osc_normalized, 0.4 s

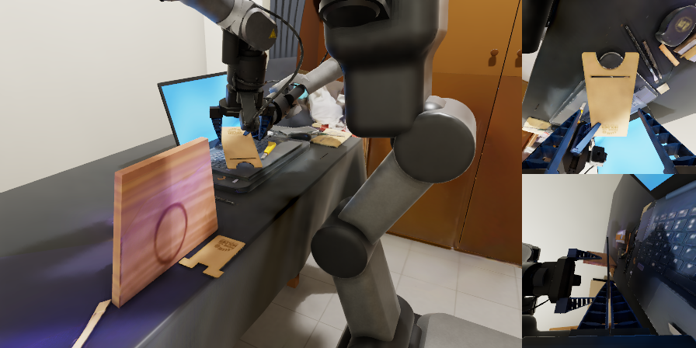R 330 6 123, -4 98 -19, 22 -17 -96, 3. L 306 77 141, 22 -19 -96, 71 70 2, 101. Camera -187 821 402, 46 -80 -38, -87 -50 0

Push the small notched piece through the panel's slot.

[0.000, 0.000, 0.000, 0.000, 0.000, 0.000, 1.00, -0.136, 0.083, 0.042, -0.327, 0.074, 0.214, -0.84]
